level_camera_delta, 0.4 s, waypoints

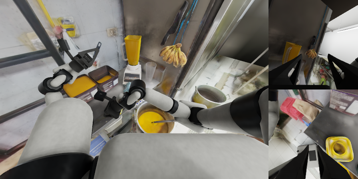R -145 423 227, -66 75 -4, 14 17 98, 24. L -179 168 420, 78 -44 45, 34 -32 -89, 74. Base. Camera 544, 1 72 69, 100 -1 0

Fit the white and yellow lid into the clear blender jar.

R500500500500500500499 L500500500500500500499 B520494500
